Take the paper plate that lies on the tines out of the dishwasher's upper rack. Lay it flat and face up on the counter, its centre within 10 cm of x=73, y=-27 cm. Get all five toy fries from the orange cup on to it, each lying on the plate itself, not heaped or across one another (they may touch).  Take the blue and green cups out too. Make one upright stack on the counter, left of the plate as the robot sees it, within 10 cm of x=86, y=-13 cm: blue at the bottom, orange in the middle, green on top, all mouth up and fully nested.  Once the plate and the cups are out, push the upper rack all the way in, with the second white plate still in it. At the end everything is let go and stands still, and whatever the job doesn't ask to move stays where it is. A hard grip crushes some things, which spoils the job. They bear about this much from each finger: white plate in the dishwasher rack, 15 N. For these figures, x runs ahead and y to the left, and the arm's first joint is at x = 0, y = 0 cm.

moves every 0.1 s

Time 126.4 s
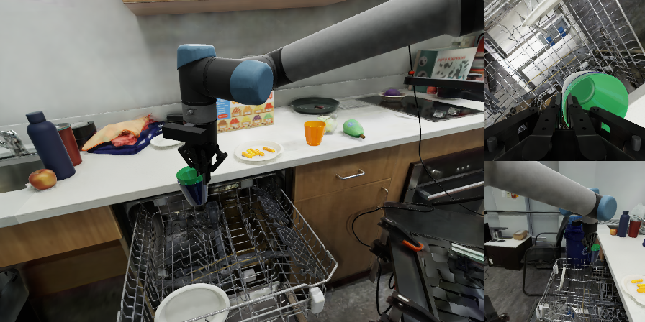C527 R469574380490599505407489535005

R502448534502502506495
R503457543501501503495
R503461545
R503465548
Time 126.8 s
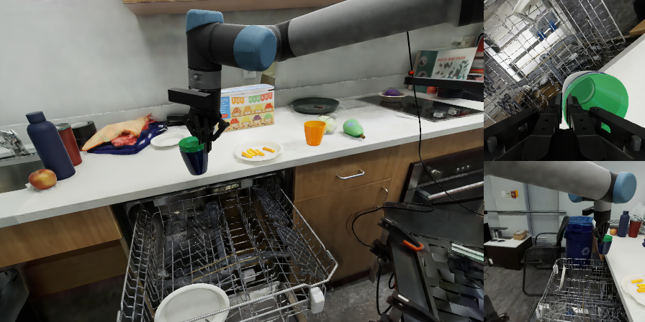C527 R470559395486599506408485536005

R503467547
R502480531
R501491513
hold
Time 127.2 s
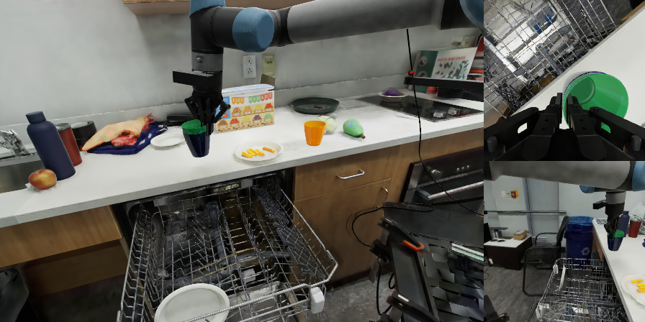C527 R470553405486599506408484536005

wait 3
R500502504
R501506509
R501509514
R501510514
R500511514
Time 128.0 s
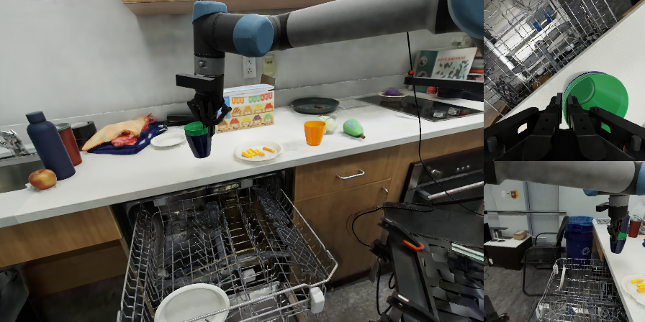C527 R471556409486599506408484536005

R500511514
R501511515
R501507511
R500507510
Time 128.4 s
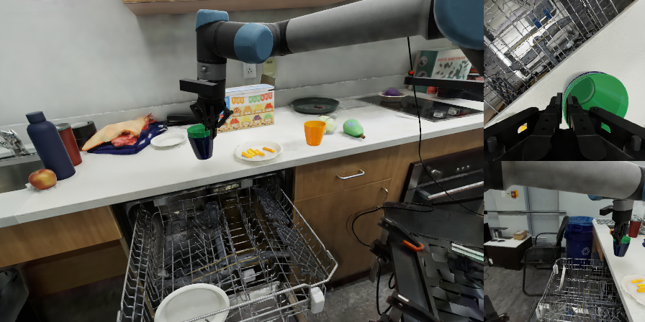C527 R471559413486599506408484536005

R500508511
R500512514
R501512514
R500511514
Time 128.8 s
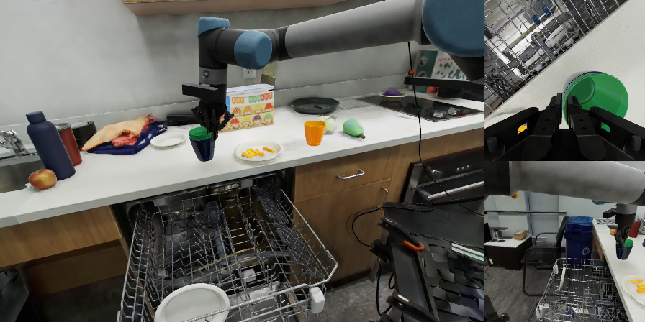C527 R471563417486599506408485536005

R501511514
R500510513
R500512509
R500515505
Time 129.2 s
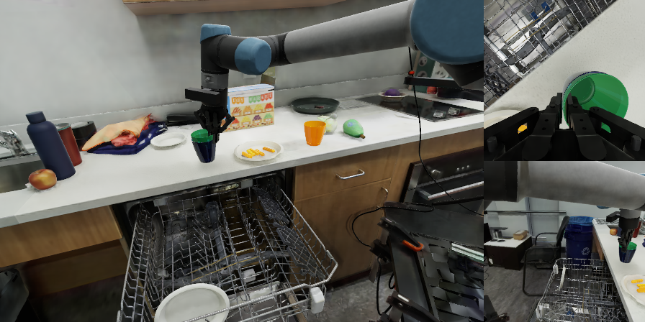C527 R471566421486599506408484536005

R500515503
R500513502
R500509502
R501508501
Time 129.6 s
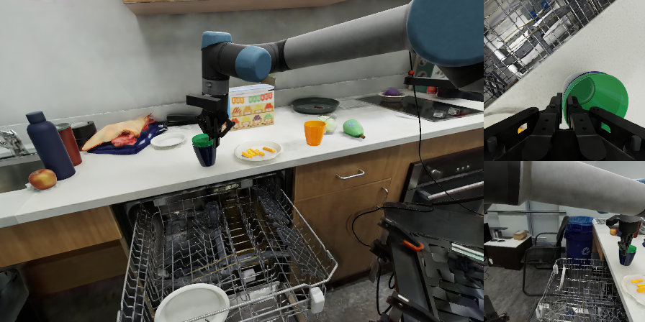C527 R471570422486599506408484536005

R501507501
R500505500
R500503501
R500502500500500500517
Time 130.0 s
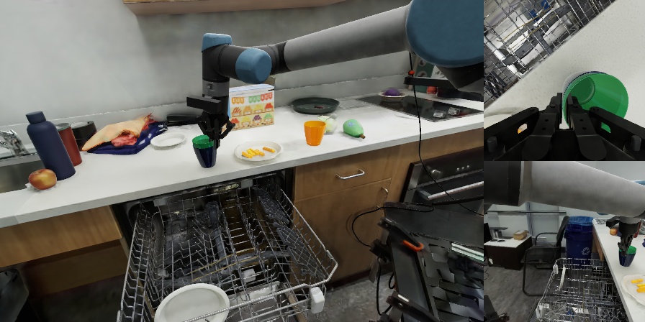C527 R471571422486599506408484536005

R500502500500500500517
R500502500500500500517
R500500500500500500506
R500496500
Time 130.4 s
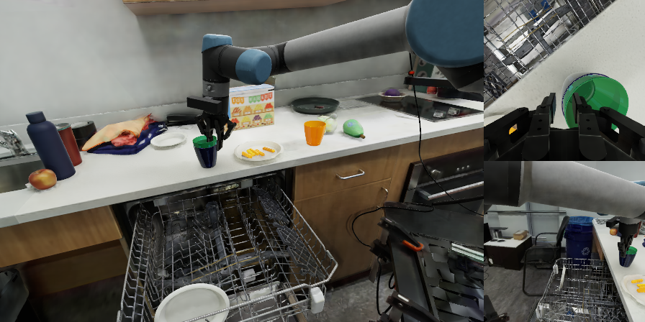C527 R471571422486599506408484536022

R501492500
R501488500
R501487500
R501487500
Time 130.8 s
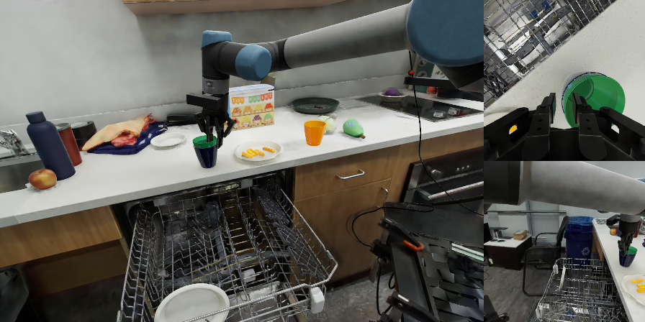C527 R472569422486599506408485536022

R501489500
R501490500
R501491500
R501491500
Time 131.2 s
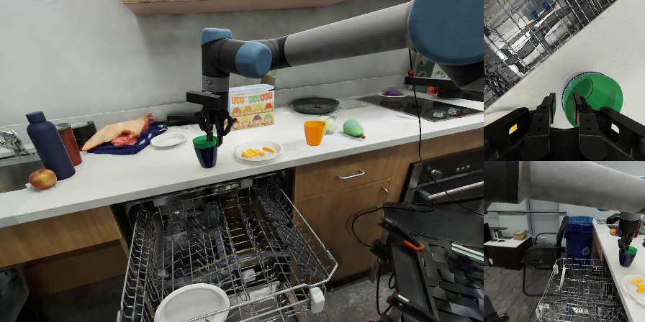C527 R472568421486599506408485536022

R500492500
R500493501500500500478
R500494501500500501478
R501495500500500500480
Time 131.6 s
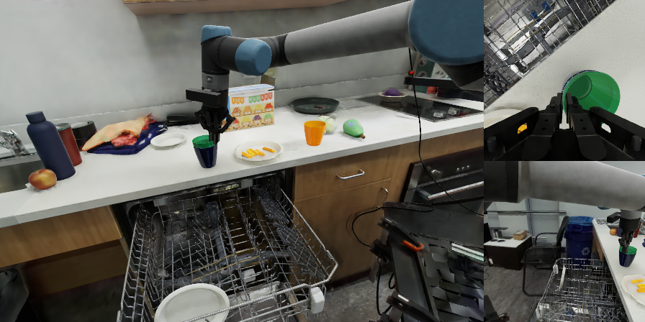C527 R472566422486599506408485536004

R501498500500500500495
R500497500
hold
R500497500
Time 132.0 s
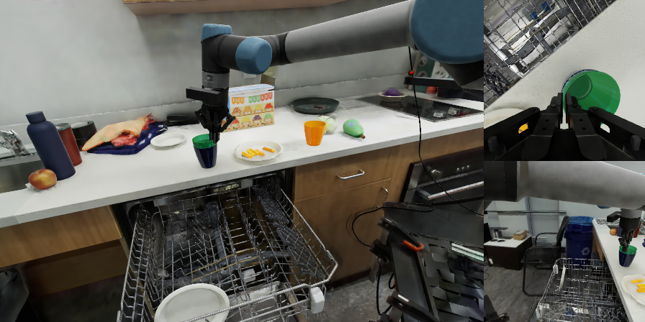C527 R472566422486599506408485536003

R500495500
R500489500
R500484500
R500470500
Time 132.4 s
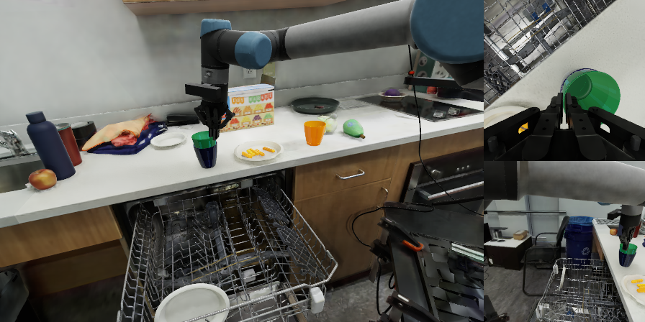C527 R472562422486599506408485536003

R500459500
R500448500
R501446500
R501463500
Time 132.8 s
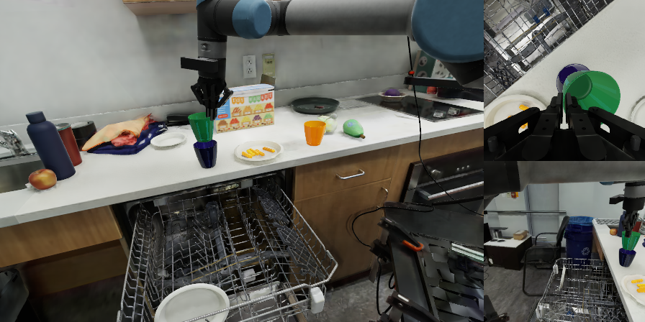C527 R472545422486599506408485536003

R500484500
hold
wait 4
R507501505500501500497
R526499519500504500497
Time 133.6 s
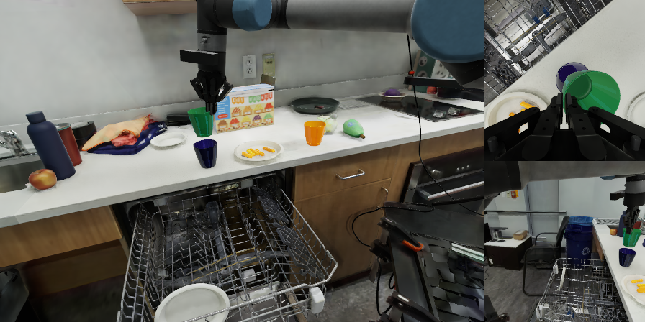C527 R473543423486599506408485537003

R554496538500508500497
R583493552500513500497
R606492556501516501497
R622494551501518501497
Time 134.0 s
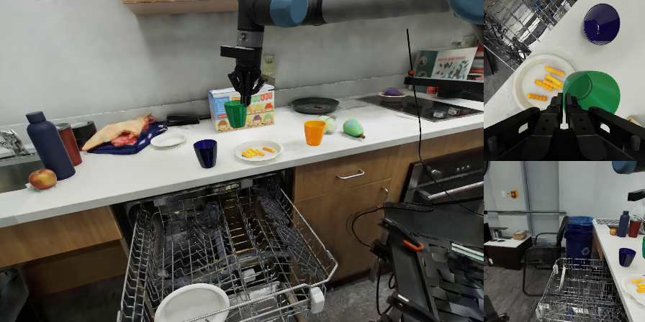C527 R503543440487599508415485551003

R631496542501518501497
R631500529500518500497
R622504515500517501497
R604506504501516501497
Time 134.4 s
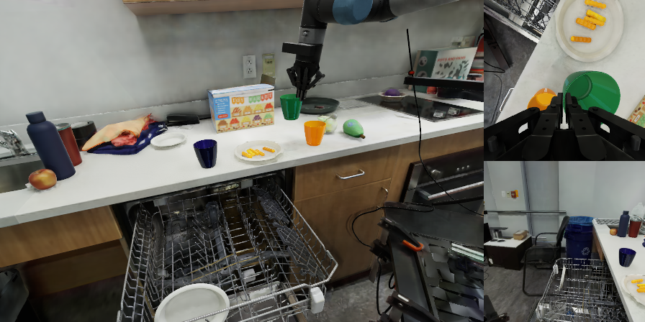C527 R549544450489599510428485568003

R580506497501512501497
R550503496501508500497
R523500498500503500497
R506498499
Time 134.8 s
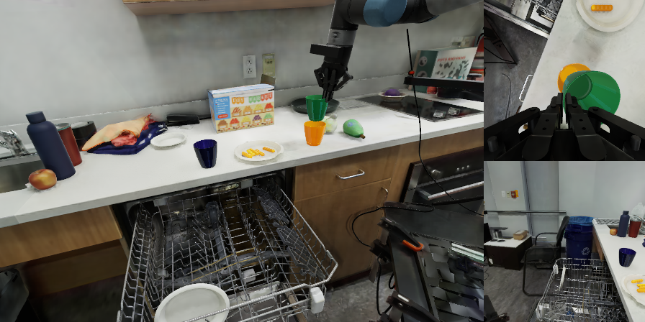C527 R566546449490599512435485574003

R501498500
hold
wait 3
R499505500
R498511499
